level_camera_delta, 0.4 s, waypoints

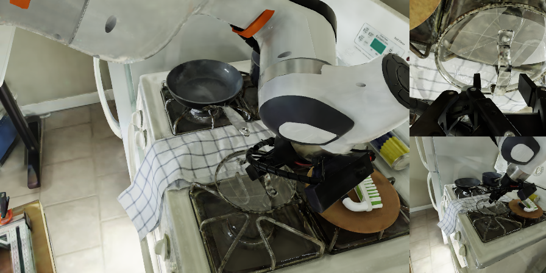R 114 511 450, -30 87 38, -81 -3 -58, 50. Camera 603, 0 69 73, 100 0 0

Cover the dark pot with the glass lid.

R492509506502501499499
